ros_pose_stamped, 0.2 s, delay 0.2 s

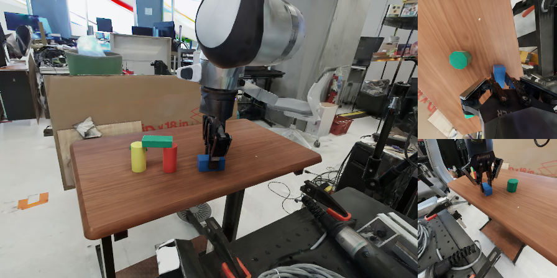R 498 60 22, 0 1 -100, -96 29 0, 29. Camera 116 310 274, 78 -49 -40, -50 -86 9
pose: {position: {x: 0.4977, y: 0.0596, z: 0.0219}, orientation: {x: -0.594, y: 0.805, z: 0.001, w: 0.002}}
gripper: {position: 0.0288}

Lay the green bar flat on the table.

pose: {position: {x: 0.4974, y: 0.0622, z: 0.0546}, orientation: {x: -0.590, y: 0.807, z: 0.001, w: 0.003}}
gripper: {position: 0.0624}
